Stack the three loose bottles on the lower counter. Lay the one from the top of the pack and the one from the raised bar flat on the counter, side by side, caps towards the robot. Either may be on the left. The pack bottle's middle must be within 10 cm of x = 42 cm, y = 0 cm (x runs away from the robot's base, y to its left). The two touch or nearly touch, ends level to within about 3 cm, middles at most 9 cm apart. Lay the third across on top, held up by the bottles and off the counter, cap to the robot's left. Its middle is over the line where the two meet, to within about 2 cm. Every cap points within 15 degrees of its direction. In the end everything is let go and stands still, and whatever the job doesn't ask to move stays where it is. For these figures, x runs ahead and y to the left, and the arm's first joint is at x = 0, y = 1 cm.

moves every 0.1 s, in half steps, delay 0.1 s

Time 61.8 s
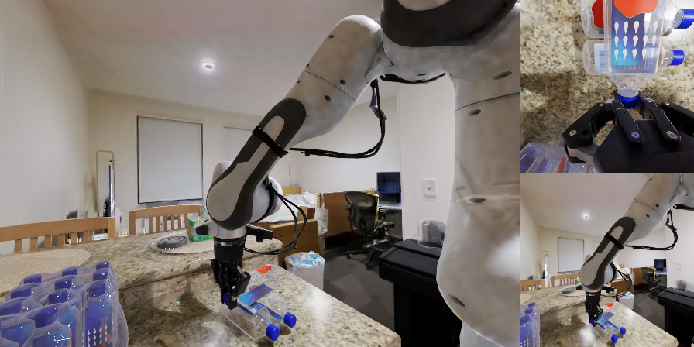C499 R478579384497600506570507429029e560447324

R520500499
R516496499
R510494497
R506494496
R502494496
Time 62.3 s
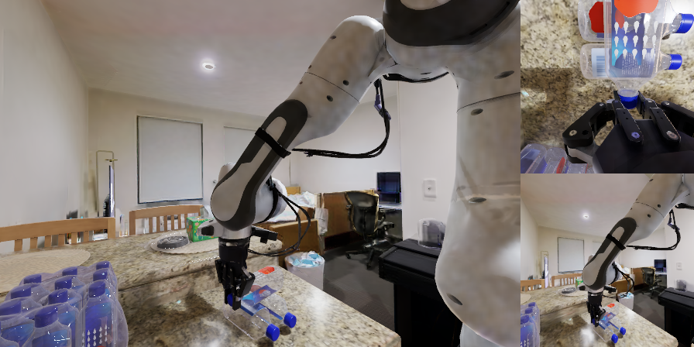C499 R481579384495600505570507429029e561447323

R500496498
hold
R496500498
R496502498
R496502498
R496502498
R496502498
R496502498
R496502498
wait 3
R498502500498502500519
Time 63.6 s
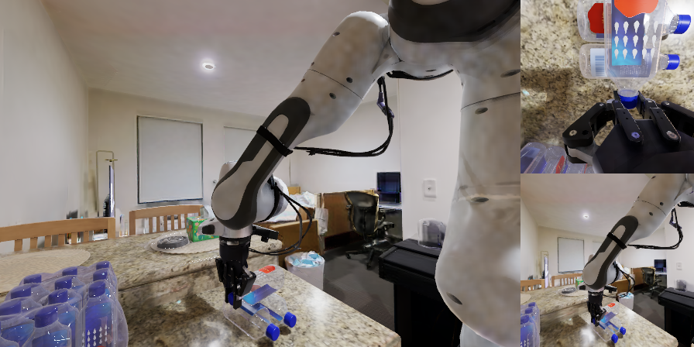C499 R481578384495600506570508429029e561447322

R498502500498502500519
R498500500498502500519
R498500502500500500513
R500492500500500500536
R500486500500500500532
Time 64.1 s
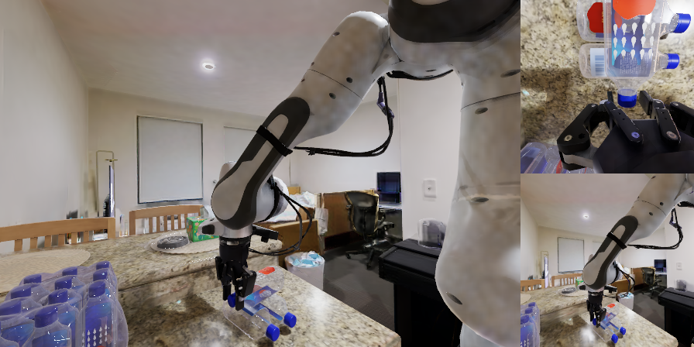C499 R481578384495600506570508429050e562447322

R498456496500500500529
R496426492500500498520
R493402484500500498511
R491386476
R491398474
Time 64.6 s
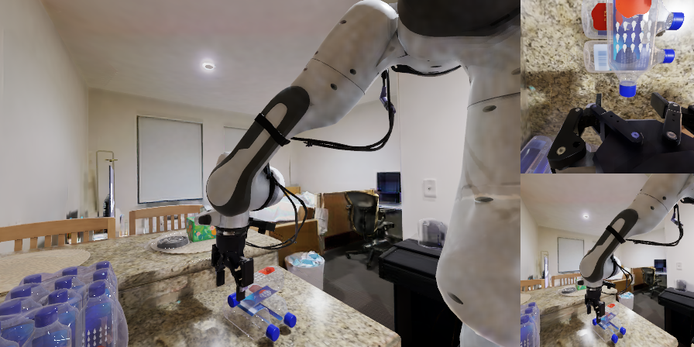C499 R478571383495600505569507428080e563446319

R493414474
R499442480
R503466488
R506482494
R508490498
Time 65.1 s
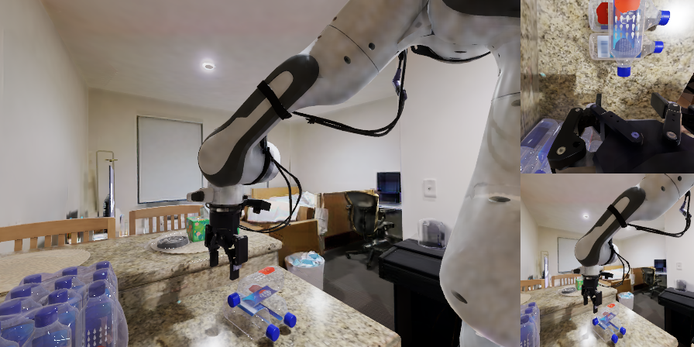C499 R476558379495600506570508429080e568446312

R508492498
R508492498
R506492498
R506492498
R504492500
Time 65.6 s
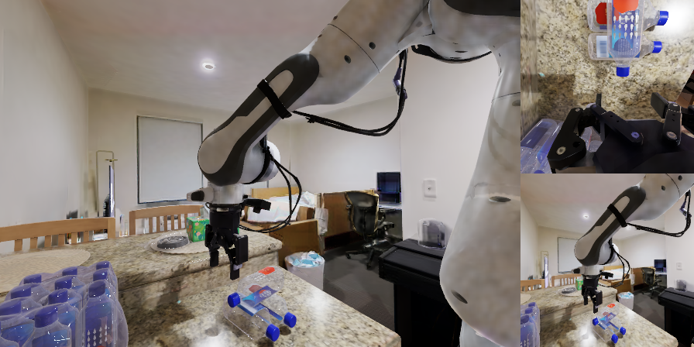C499 R476558379495600505570507429080e568446312

R504494500
R504496500
R502500502
hold
hold
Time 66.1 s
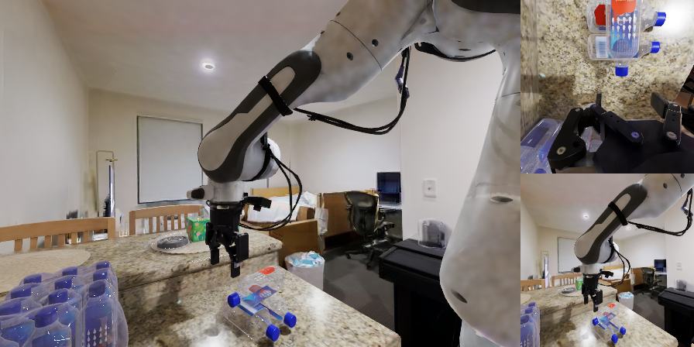C499 R477557379495600505570507429080e568446311

hold
hold
hold
hold
hold
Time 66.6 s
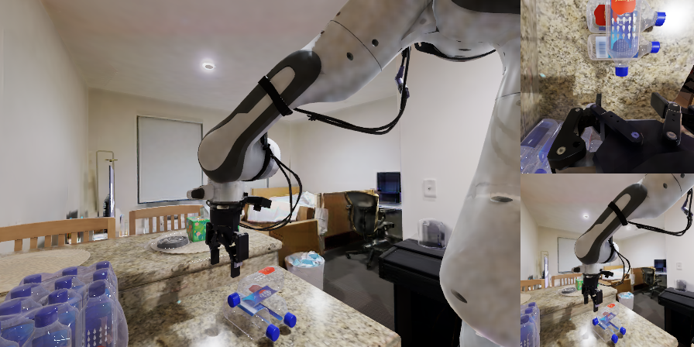C499 R477557379495600505570507429080e568446311

hold
hold
hold
hold
hold
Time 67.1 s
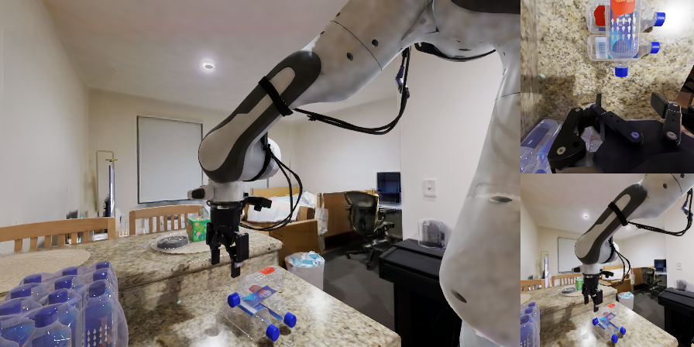C499 R477557379496600505569507428080e568446311

hold
hold
hold
hold
hold
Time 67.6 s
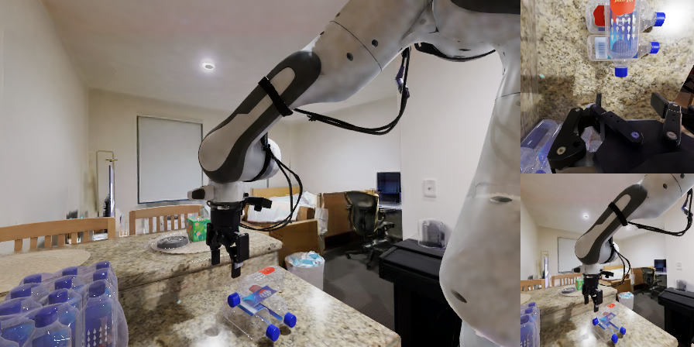C499 R477557379496600505569507428080e568446311

done
